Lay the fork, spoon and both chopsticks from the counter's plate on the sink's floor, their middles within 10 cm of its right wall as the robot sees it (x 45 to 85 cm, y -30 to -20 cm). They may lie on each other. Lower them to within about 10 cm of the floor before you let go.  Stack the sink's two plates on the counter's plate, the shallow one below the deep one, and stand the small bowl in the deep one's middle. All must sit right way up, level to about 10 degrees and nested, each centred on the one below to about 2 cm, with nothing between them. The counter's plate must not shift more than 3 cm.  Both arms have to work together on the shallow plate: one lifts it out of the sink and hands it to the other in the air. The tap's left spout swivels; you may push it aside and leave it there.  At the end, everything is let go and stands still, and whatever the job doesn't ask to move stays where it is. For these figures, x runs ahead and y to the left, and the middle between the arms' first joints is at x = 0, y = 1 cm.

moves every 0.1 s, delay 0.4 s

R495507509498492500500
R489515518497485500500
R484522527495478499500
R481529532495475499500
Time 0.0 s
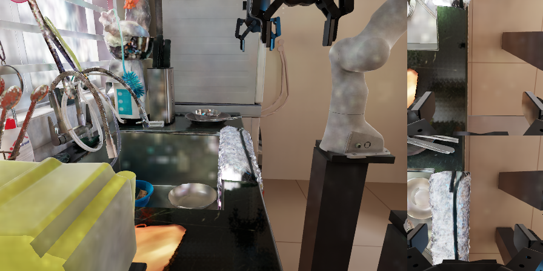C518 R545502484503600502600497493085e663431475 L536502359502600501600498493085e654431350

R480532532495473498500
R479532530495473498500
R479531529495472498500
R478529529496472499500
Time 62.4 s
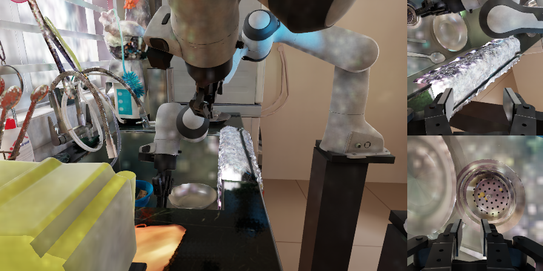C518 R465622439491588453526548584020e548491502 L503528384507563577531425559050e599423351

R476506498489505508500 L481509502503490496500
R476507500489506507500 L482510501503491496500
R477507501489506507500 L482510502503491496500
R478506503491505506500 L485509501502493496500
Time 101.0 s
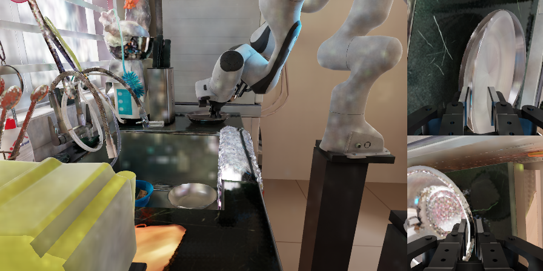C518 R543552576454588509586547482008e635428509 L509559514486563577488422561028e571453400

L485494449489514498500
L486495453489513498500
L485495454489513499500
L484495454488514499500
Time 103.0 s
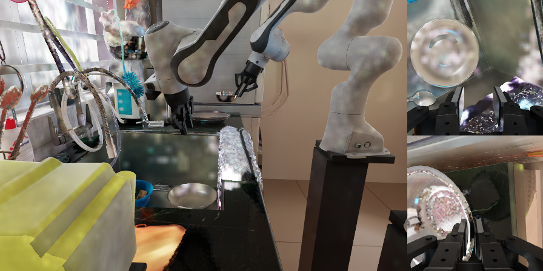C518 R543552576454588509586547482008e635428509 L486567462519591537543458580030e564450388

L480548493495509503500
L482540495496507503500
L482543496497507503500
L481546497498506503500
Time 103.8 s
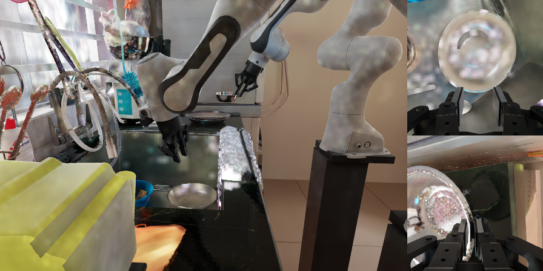C518 R543552576454588509586547482008e635428509 L481588456522594527555465576030e555464393

L478550499500505504500
L481543500500504504500
L481540501500503503500
L482535502500503503500
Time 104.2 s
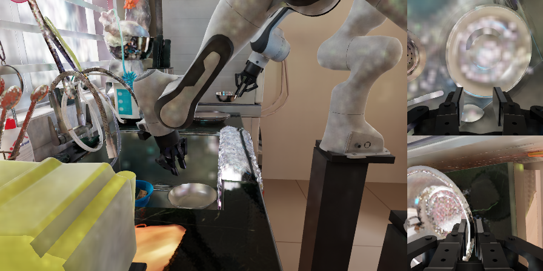C518 R543552576454588509586547482008e635428509 L479599455524594525558465574030e551472394

L482531503501503504500
L484529503501503503500
L485526502501503503500
L486523502500502503500
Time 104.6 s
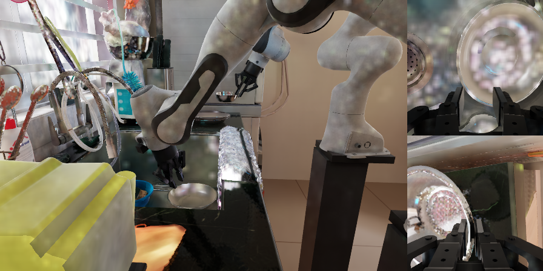C518 R543552576454588509586547482008e635428509 L478609453524594524560466572030e549480395

L487520502500502503500
L488519502500502503500
L488518501500502503500
L488518501501502503500
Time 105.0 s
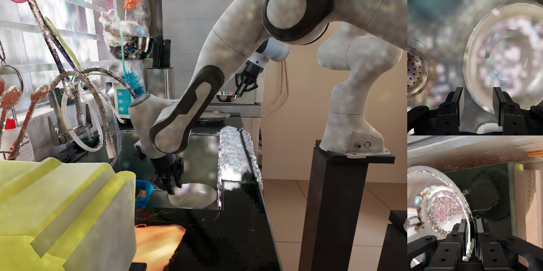C518 R543552576454588509586547482008e635428509 L476615453524594524561466571030e547486395

L489516501501502503500
L490513501501502503500
L490511501
L490509502
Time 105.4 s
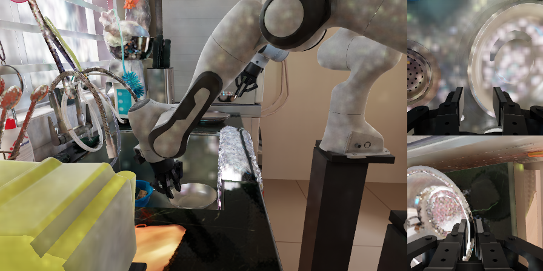C518 R543552576454588509586547482008e635428509 L475618453524594524562466571030e546489395

L491508502
L491508502
L492508501
L494507501
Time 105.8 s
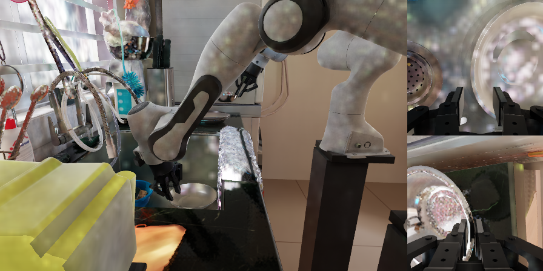C518 R543552576454588509586547482008e635428509 L475619453524594524563466570030e546490395

L496505501
L498502501
hold
L501498501
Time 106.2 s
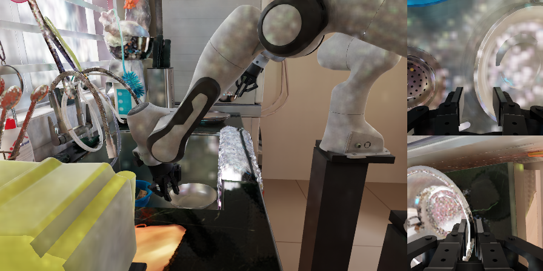C518 R543552576454588509586547482008e635428509 L473621453523594524564467569030e546492395

L501497500
L502498499
L502498499
L502498499
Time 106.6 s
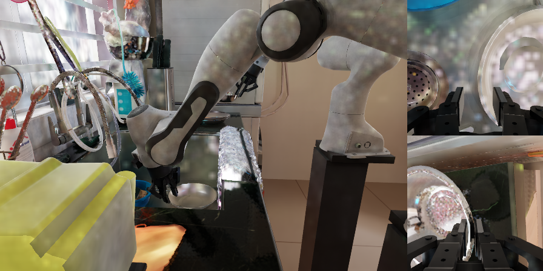C518 R543552576454588509586547482008e635428509 L472622454522594524564467569030e545494394

L502498499
L502498499
L502498499
L503508503
L504516507
L505522510
L504524510
L501524510
L499522509
L497519508
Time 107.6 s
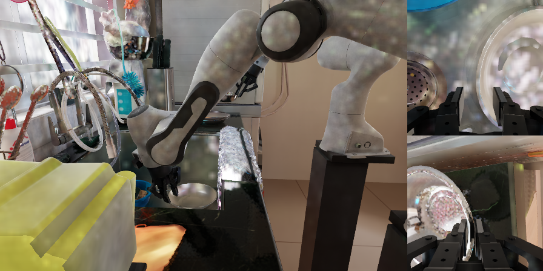C518 R543552576454588509586547482008e635428509 L474623455523594524564467569030e545495395

L496516507
L496515507
L497515507
L497514507
